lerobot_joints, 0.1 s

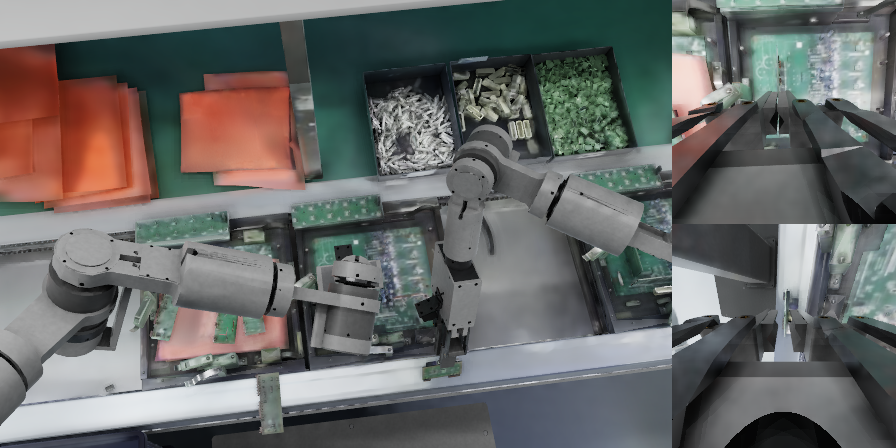R joints 142 -82 -140 -61 69 101 -36, 242 -149 178, -42 4 -90, 90 7 -42, 14. L joints 28 103 9 -63 -47 71 -106, 382 -3 168, 30 0 -96, 0 -100 0, 1. Camera 18 53 1238, 40 -5 -91, -12 -99 0
{"right_j1.pos": 141.9, "right_j2.pos": -81.8, "right_j3.pos": -139.9, "right_j4.pos": -61.5, "right_j5.pos": 68.6, "right_j6.pos": 100.9, "right_j7.pos": -36.3, "right_grip.pos": 19, "left_j1.pos": 28.2, "left_j2.pos": 103.2, "left_j3.pos": 9.2, "left_j4.pos": -62.7, "left_j5.pos": -46.7, "left_j6.pos": 71.2, "left_j7.pos": -105.9, "left_grip.pos": 2}

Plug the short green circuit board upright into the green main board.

{"right_j1.pos": 142.3, "right_j2.pos": -83.5, "right_j3.pos": -140.3, "right_j4.pos": -59.4, "right_j5.pos": 67.5, "right_j6.pos": 101.5, "right_j7.pos": -33.2, "right_grip.pos": 21, "left_j1.pos": 28.4, "left_j2.pos": 102.9, "left_j3.pos": 9.2, "left_j4.pos": -63.1, "left_j5.pos": -46.6, "left_j6.pos": 71.1, "left_j7.pos": -105.9, "left_grip.pos": 0}
